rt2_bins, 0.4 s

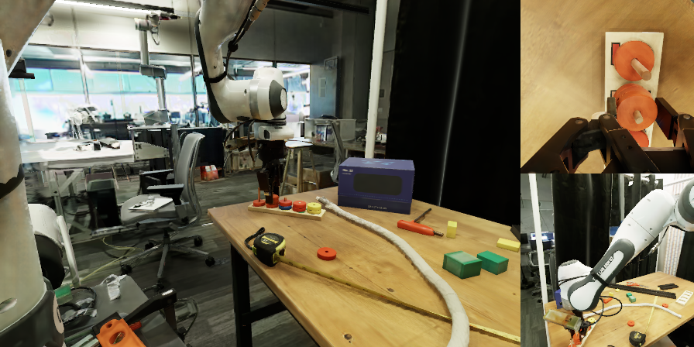R 573 254 39, 0 0 -100, 91 41 0, 36. Camera 63 -306 276, 63 75 -21, 76 -65 -2

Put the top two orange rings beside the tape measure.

0 122 121 164 127 128 122 255
